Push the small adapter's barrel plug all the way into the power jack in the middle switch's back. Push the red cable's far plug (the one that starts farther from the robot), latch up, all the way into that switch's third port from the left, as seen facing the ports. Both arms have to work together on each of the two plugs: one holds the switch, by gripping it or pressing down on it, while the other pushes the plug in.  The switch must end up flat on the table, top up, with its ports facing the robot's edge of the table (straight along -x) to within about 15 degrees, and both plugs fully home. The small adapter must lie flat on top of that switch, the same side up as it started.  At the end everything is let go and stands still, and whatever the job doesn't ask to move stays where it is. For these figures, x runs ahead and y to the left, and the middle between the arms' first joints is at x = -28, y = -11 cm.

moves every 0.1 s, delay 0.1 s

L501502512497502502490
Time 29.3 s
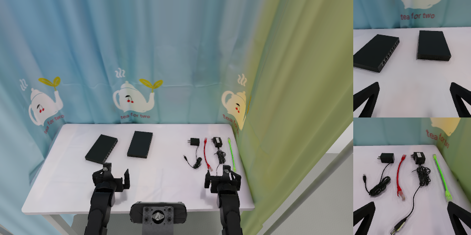C544 R555704379502535594600500498099e564702259 L441703379502536593600500497099e427702263

L503503525494504503490
L504502544492506506476
L502503553490507508482
L503507556488508508474
L502510554488507509484
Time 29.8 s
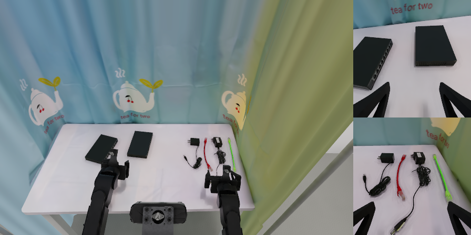C544 R555704379502535594600500498099e564702259 L443705398507551585599508487062e424699282

L502512553488506509474
L503513553487506510483
L501512554488505511474
L500512553488505511484
L500514551487505510474
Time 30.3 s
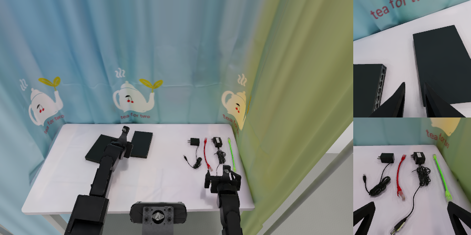C544 R555704379502535594600500498099e564702259 L445709424506567574594520474017e422686312

L501515551487504511483
L502512530492502506500
L509510508495502501500
L511513494497502499500
L510511495
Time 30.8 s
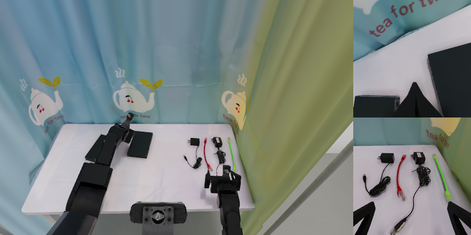C544 R555704379502535594600500498099e564702259 L442711438500575566591527470000e423672330

L510504498
L510502500
L509501500
L505501499
hold
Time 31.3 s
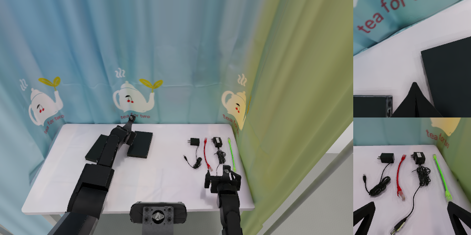C544 R555704379502535594600500498099e564702259 L444712437501575566591526468000e424673330

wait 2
L501504503
L501509505
L502518507
L504518511
L508512508
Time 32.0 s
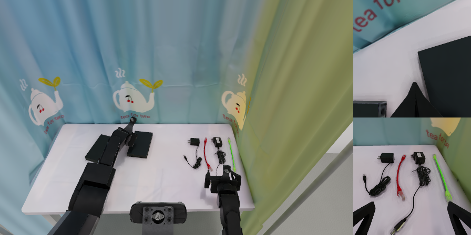C544 R555704379502535594600500498099e564702259 L445718440502575567591526468000e426671332

L510507503
L517503501499506502500
L523500501498512503500
L530501499498516503500
L534502498498518503500
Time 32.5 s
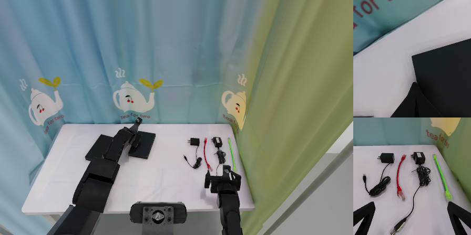C544 R555704379502535594600500498099e564702259 L454719440509576564585527456000e429667336

L535504494498518503500
L535504493497518503500
L535504491498518503500
L534505489498518503500
L534505486498518503500
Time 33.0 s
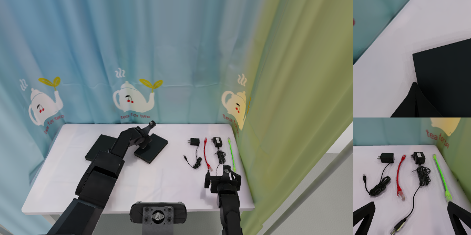C544 R555704379502535594600500498099e564702259 L471719437527578557565529430000e432662340

L533507483497518504500
L532508478497518504500
L531508474497517503500
L520505482499511502500
L518503481499511502500
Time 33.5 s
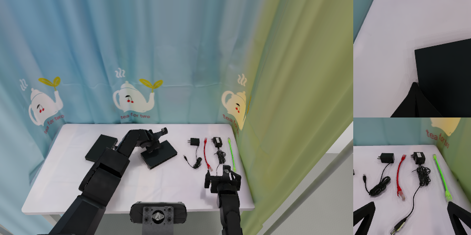C544 R555704379502535594600500498099e564702259 L485721429538581545542528414000e434661342

L518503478498512502500
L518504478499512501500
L510504487500507501500
L506504488499505502500
L505505486499506502500
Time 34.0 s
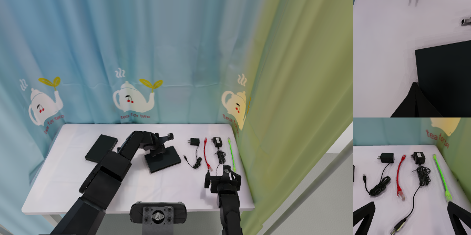C544 R555704379502535594600500498099e564702259 L491721422542583537528527408000e435662341

L506505485499506501500
L504505487499505501500
L502505490499504501500
L501505490499504501500
L500505490499504501500
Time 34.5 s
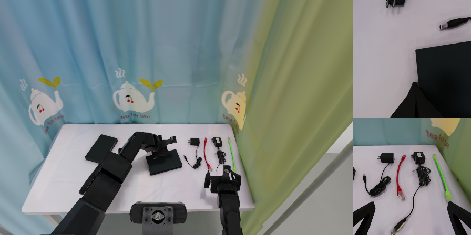C544 R555704379502535594600500498099e564702259 L495721417545584532520526405000e435663340

L501505490499503501500
L500505492499503501500
L499505494
L496505496
L496505497
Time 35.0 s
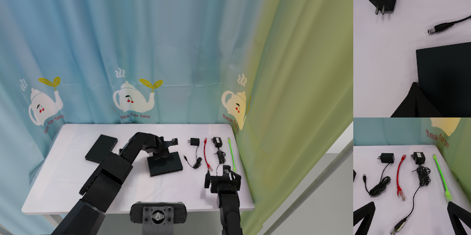C544 R555704379502535594600500498099e564702259 L497721415546584530516526405000e435664340

L497505497
L497505497
L497504497
L496504497
L496504498
L496504498
L497503499
L496503499
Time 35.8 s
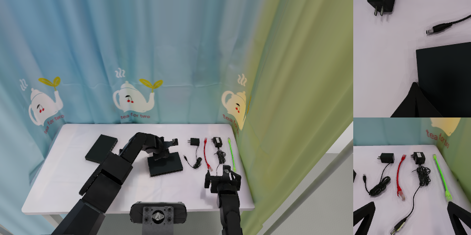C544 R555704379502535594600500498099e564702259 L497721414546584530515526405000e435663340

L498503498499505500500
L500503496499511501500
L500503490499511504500
L503502482498508504500
L506499475499509502500
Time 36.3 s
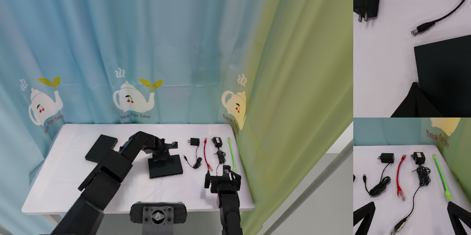C544 R555704379502535594600500498099e564702259 L497723409547586521501524403000e434662341

L509497474500509500500
L510496477500508500500
L510496481500506500500
L508496485500505499500
L506496487499504499500
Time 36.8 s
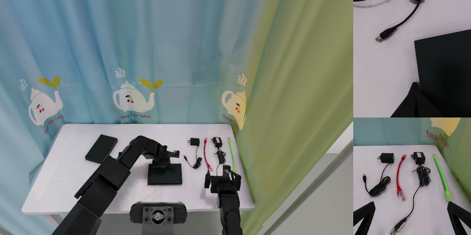C544 R555704379502535594600500498099e564702259 L499723399547587514488522403000e431667337

L505496490499503499500
L505496493500503499500
L505496492500503499500
L504497493
L504496493500502499500
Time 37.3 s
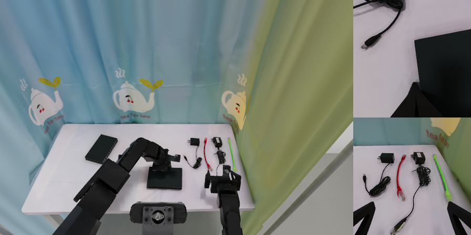C544 R555704379502535594600500498099e564702259 L500723394546588511483521404000e430669335

L504497494e496498501
L503497498e496496502
L500497502
L501496503
L501496504
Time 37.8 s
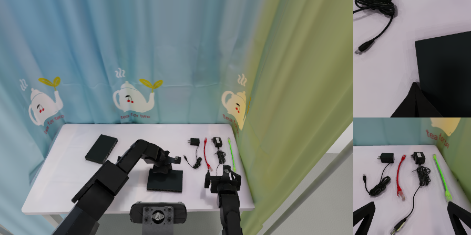C544 R555704379502535594600500498099e564702261 L501723391548587509482520404000e429669335

L501496504
L501496504
L501496504
L501496504
R493501507494497500491 L501490505
R486503514489495500491 L500485507
R477497527486492500480 L501475511
R471499532481489499485 L502467515502500498500
R470500534480488497478 L500462515502498495500
R472502534480489496486 L497461513501495493500
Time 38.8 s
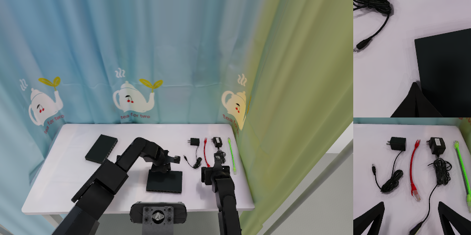C544 R544706388491563577599500512067e564700279 L499718391547588506481516403000e426670333

R472506532479489496478 L485474498498491488500e473507486
R470508531479489496487 L474486485494487483500e461517471
R467510529479490495482 L459502478494486487500
R460512527478489495489 L466498478494485483500
R455514525477488494485 L474488480497486481500
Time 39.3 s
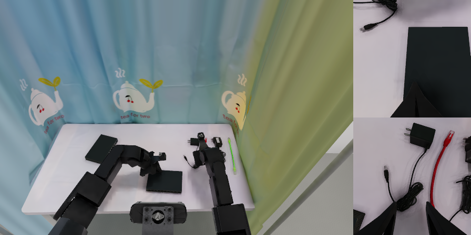C544 R531709402487588545596499529033e561691307 L487716381566575506505503400000e414677320

R457516523477489492492 L473486482498485481500
R473512513486493495500 L481489492500490489500
R488509503494497499500e498489513 L492489502502496497500
R500509496e505499500 L502485511504499499500
R505508497 L504486511504499498500
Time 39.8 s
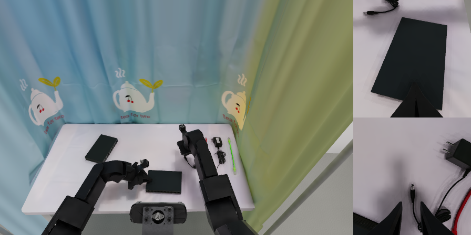C544 R518711409487596526592501540024e555681324 L479716373575565512518497402000e405683306

R505505498 L504486511503499498500
R503505498 L503487510503500499500
R503504498 L502488509503500499500
R502504499 L502492506
R501502499 L502496502
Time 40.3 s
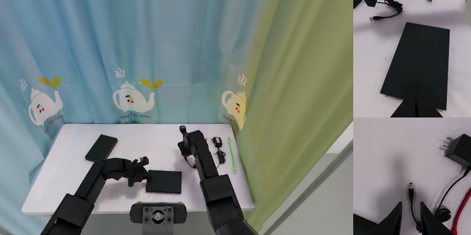C544 R520713408488596525592501539024e556681324 L479713376575564514519499402000e405683307

L502498501
L502498501
L502498501
L502499500
hold
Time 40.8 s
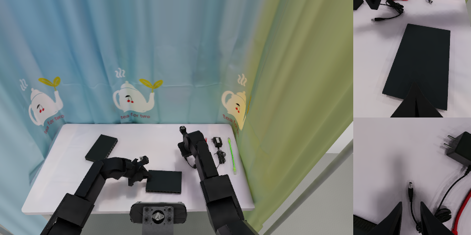C544 R520713408488596525592501539024e556682324 L479713376576564514519499402000e406683307

hold
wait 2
R499510500501498500500 L505505497
R499521500501496500500 L510511494500499500500
R500524497498498499500 L509515493
R502521496497500499500 L504518491
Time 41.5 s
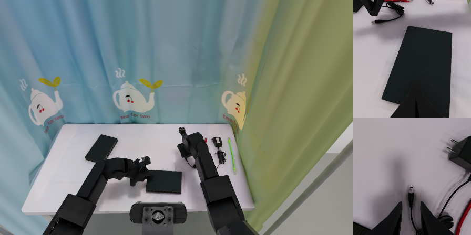C544 R519718408488596526591500542024e557682324 L483714376576563515519501402000e407684306

R499512499 L495520491
R500508500e506497503 L491523490
R500507499e507496503 L490526487497499501500
R502505500 L488528486496499503500
R501502502 L488532484495499504500
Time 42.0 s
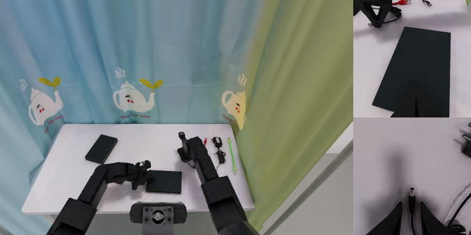C544 R520722408488596525591500542024e558682323 L483716375579559518519504402000e408686304

R498501502 L489531484495500505500
R498501502 L488534482494500506500
R498501502 L487536481493500506500
R499501501 L486539480493499506500
R498501501e505495504 L485541479493499506500
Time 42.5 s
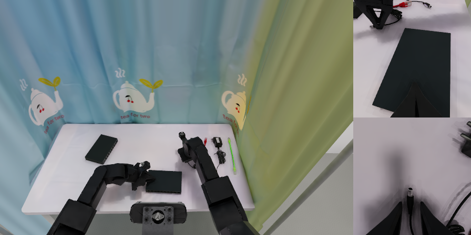C544 R520722408488596526591500542024e559681324 L483716375580557519519506402000e408686303

R499501501e505495505 L484543477492500507500
L484545476491500507500
L484545477491500508500
L484545477490500509500
L484544477490500509500
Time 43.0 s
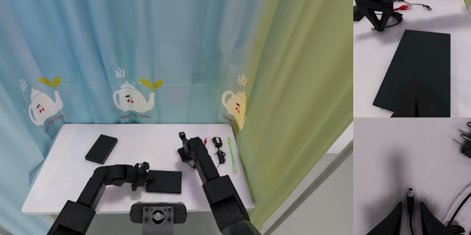C544 R520722408488596526591500542024e560681324 L483716375581555520520507402000e407686302

L484544477490500508500
L484544477490499508500
L484545477490499508500
L484544477490500508500
L484545477490500508500
R499501501500500500475 L484545477490500508500
R499501501500500500475 L484545477490500508500
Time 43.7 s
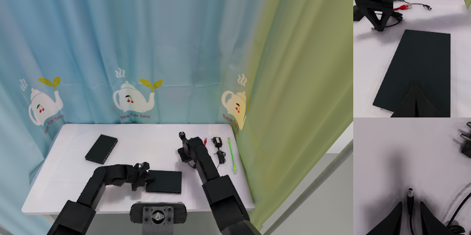C544 R519722408487596526590500543011e560681324 L483716375581555520520507402000e407686302

R500501500499501500488 L484545477490499508500
R500502500499501500494 L484544477490499508500
R501502500499500500494 L484544477490500508500
R501502500499500500494 L484544477490500508500
R501488500499495499494 L484545477490500508500
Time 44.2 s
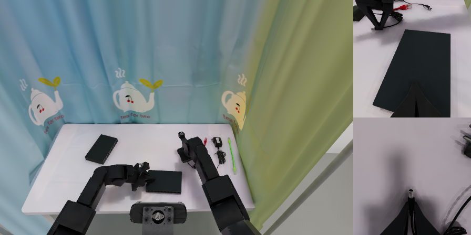C544 R519722408487596525590500543007e560680325 L483716375581555520520507402000e407686302

R500474500499490499494 L484544477490500508500
R497467505502481497494 L484545477490499509500
R493465510506474495494 L484544477490499508500
R489473510507473493494 L484544477490500508500
R488484506506472493494e510474521 L484544477490500508500
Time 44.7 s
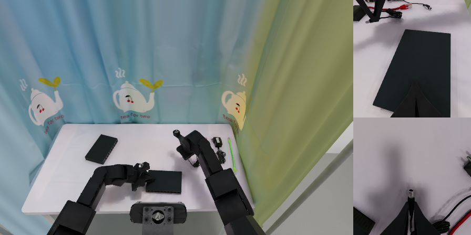C544 R516713408487597522569493572007e564674330 L483716375581556520520507402000e407686302

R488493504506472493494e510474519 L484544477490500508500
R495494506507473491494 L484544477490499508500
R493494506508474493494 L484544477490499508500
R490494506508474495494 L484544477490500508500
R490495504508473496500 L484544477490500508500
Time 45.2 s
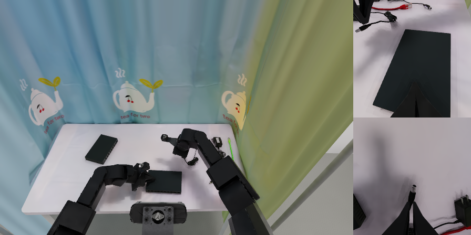C544 R508712408482595525523479595000e566663338 L483716375581556521520507402000e407686302

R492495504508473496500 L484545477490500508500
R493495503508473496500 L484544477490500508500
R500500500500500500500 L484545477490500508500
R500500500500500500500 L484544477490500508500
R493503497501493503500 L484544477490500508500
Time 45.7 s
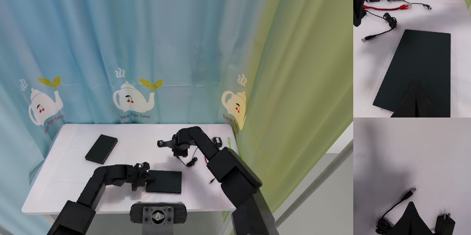C544 R505711409476593527496471596000e566656342 L483716375581555521520508402000e407686302

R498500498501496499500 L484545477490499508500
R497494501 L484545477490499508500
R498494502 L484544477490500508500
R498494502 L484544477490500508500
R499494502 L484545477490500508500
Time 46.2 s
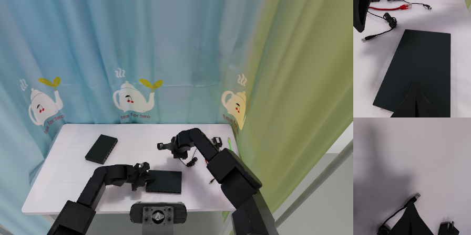C544 R505713408477594526493472596000e566657342 L483716375581555521520508402000e407686302

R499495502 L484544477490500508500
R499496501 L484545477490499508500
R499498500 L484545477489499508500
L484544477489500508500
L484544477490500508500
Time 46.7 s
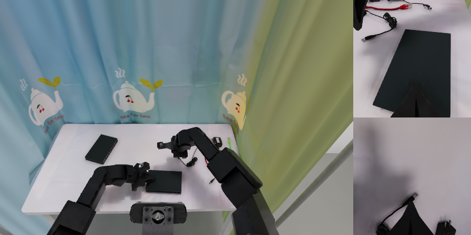C544 R505712408477593527492471595000e567656342 L483716375581556521520507402000e407686302

L484544477490500508500
R501499501496511501514 L484544477490500508500
R503499502493522502510 L484544477490500508500
R500501501492526505517 L484545477490500508500
R494508494490524506508 L484545477490500508500
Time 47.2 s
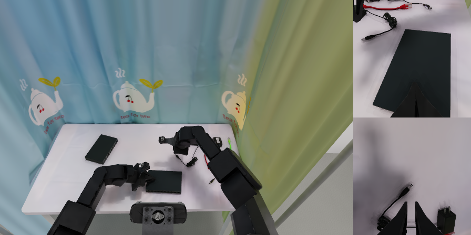C544 R509709411483595527517476595013e566659341 L483716375581556521520507402000e407686302

R493508494491524507510 L484545477490500508500
R494504498492525508506 L484545477490500508500
R495504497493524509505 L484545477490500508500
R494504497493524509500 L484545477490500508500
R493505496494524510500 L484544477490500508500
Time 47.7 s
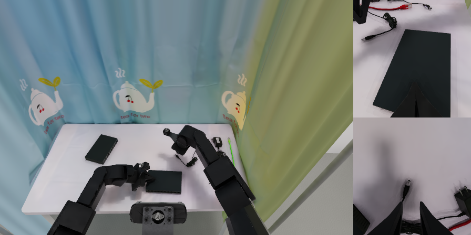C544 R511711411486596522561491579024e562667336 L483716375581555521520508402000e407686302

R492505497495524510500 L484545477490500508500
R492504496497514507500 L484545477490500508500
R490503495498503504500 L484545477490500508500
R493502497e499500500 L484545477489499508500
R494502497e499500500 L484545477489499508500
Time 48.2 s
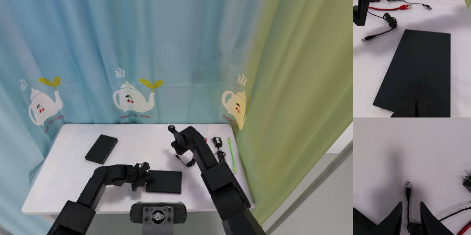C544 R510712411482596522577500564024e560672333 L483716375581555521520508402000e407686302

R496503497 L484544477490500508500
R498502498 L484544477490500508500
R498501499 L484545477490500508500
R498501499 L484544477490500508500
R498501499 L484545477490500508500
L484544477490500508500
L484545477490500508500
L484545477490500508500
L484544477490500508500
L484545477490500508500
L484544477490500508500
L484545477490500508500
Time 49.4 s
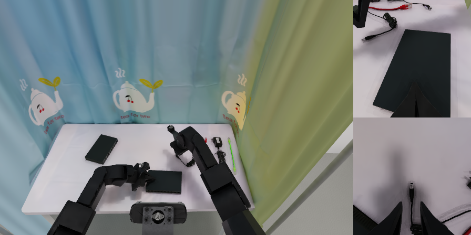C544 R509712410481596522577501564024e560672333 L483716375581555521520508402000e407686302

L484544477490499508500
L484545477489500508500
R501510499499499499500 L484544477490500508500
R502518498498499498500 L484544477490500508500
R504522497497499496500 L484544477490500508500
R503516497498499497500 L484545477490500508500
R501512498 L484545477489500508500
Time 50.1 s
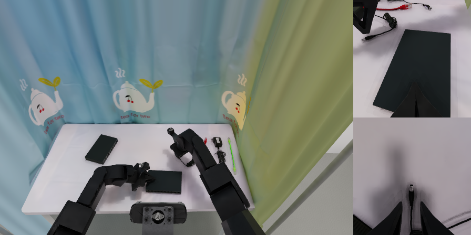C544 R509717410482597519576501564024e559671333 L483716375581555521520508402000e407686302

R501511500 L484545477489499508500
R502513499e502495504 L484544477490499508500
R501511498e503495504 L484544477490500508500
R504507500 L484545477490500508500
R509506502 L484545477490500508500
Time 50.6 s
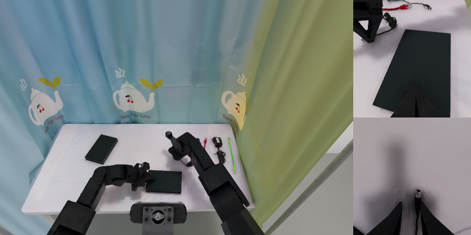C544 R507721409482596520575501566024e559671334 L483716375581556521520507402000e407686302

R509508501 L484545477490500508500
R508508502 L484545477490500508500
R508506502 L484544477490500508500
R508506501 L484545477490499508500
R508505501 L484545477490500508500
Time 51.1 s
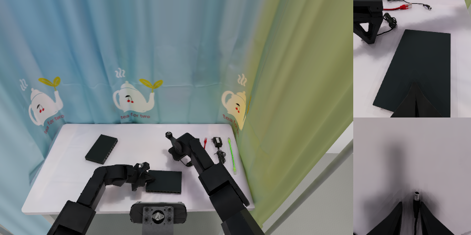C544 R507722410481596520575501566024e559671334 L483716375581555521520508402000e407686302

R508505501 L484544477490500508500
R508505500 L484544477490500508500
R508505501 L484544477490499508500
R508505501 L484544477490500508500
R508505500 L484544477490500508500
R509505500 L484545477490499508500
R511504500 L484544477490500508500
R512504499 L484544477490500508500
R514504499 L484545477490500508500
R514504499 L484544477490500508500
R513505499 L484545477489499508500
R512505499 L484545477489499508500
R511504499 L484544477490500508500
R511505499 L484544477490500508500
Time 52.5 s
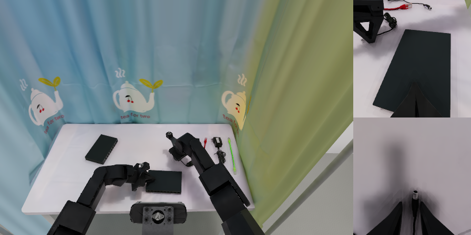C544 R508722410482596520575501566024e559671334 L483716375581556521520507402000e407686302

R510504499 L484545477490500508500
R507504499 L484545477490500508500
R506504499 L484545477490500508500
R505504499 L484544477490500508500
R505504499 L484544477490500508500
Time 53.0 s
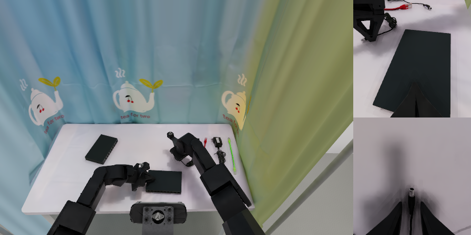C544 R509722410482596520575500566024e560671334 L483716375581556521520507402000e407686302

R505504499499500499475 L484545477490500508500
R505504499499500498475 L484544477490500508500
R506504500499501499488 L484544477490500508500
R506503500499501499494 L484544477490500508500
R506503500499501499494 L484545477490500508500
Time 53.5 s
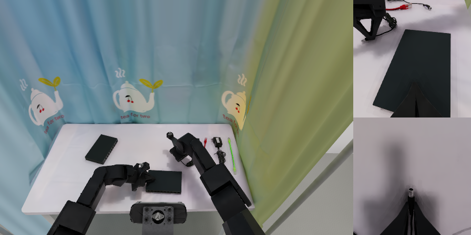C544 R509723409482596520575501566007e560671334 L483716375581555521520508402000e407686302

R506503500499501499494 L484545477490500508500
R505490500499496498494 L484545477490499508500
R505476500499491498494 L484546477489499508500
R500469505503482496494 L484546477490500508500
R487464510507474496494 L484546477490500508500
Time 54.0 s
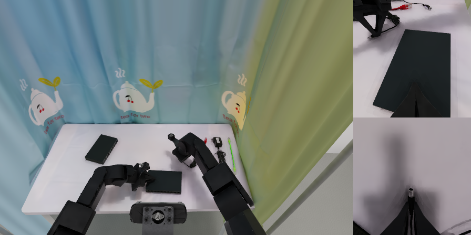C544 R514722406486598514566499575007e562668335 L483716375581555521520508402000e407686302

R476465512510471496494 L484547477489499508500
R475474511511472497494 L484547477489499508500
R479485506510472496494 L484548477489499508500
R482488505510472495494 L484549477489499508500
R484486508512472497494 L484548477489499508500
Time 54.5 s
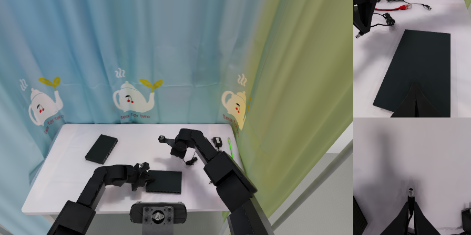C544 R506715408484597520520483597007e563659341 L483716375581555521520508402000e407686302

R483484508511472498494 L484549477489499508500
R484487505510472499494 L484548477489499508500
R481487504510471500494 L484548477489499509500
R482488501509471500494 L484548477489499509500
R481487500509470501494 L484548477489500508500
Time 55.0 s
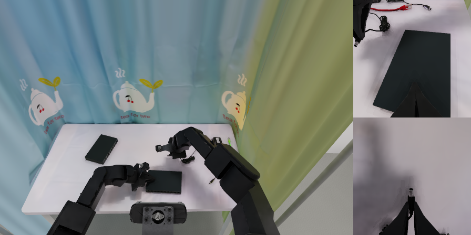C544 R501715408472593524473469591007e563648347 L483716375581555521520508402000e407686302

R479487499508469502494 L484548477489500508500
R479488498507469502494 L484549477489499509500
R480490497507470502494 L484548477489499509500
R480491495506469502494 L484548477489499509500
R482494493504469502494 L484548477489499509500
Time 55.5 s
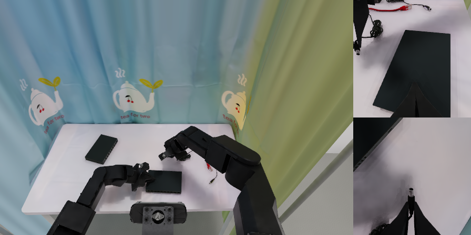C544 R495716406456589513434458562007e561638351 L483716375581554521520508402000e407686302

R481494495504469502494 L484548477489500509500
R481494496504470502494 L484548477489500509500
R476494495503470502494 L484548478489499509500
R473497494503471503494 L484548477489499509500
R473501496503473503494 L484548477489499509500
